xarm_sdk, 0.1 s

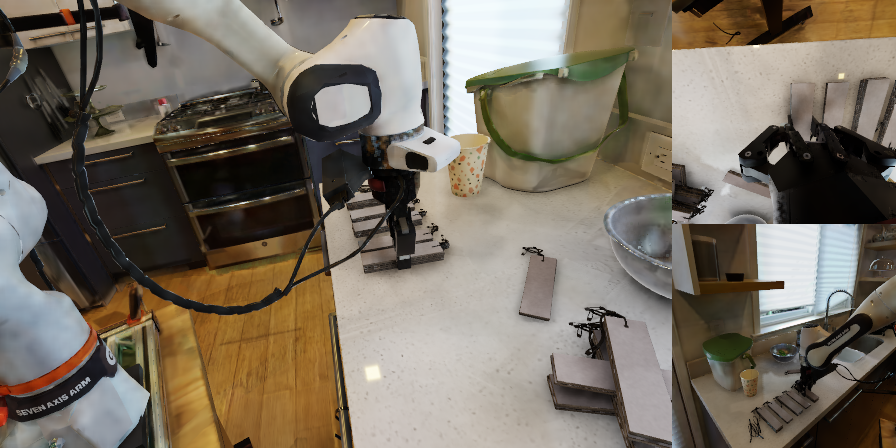R 514 -105 13, 0 0 -100, 44 90 0, 35. Camera 241 -516 369, 33 80 -49, 87 -46 -17
arm.set_servo_cartesian([514.2, -105.3, 13.0, 180.0, -0.2, 153.6])
arm.set_gripper_position(333)

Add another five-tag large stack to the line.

arm.set_servo_cartesian([514.3, -105.0, 16.1, 179.9, -0.1, 153.5])
arm.set_gripper_position(1)
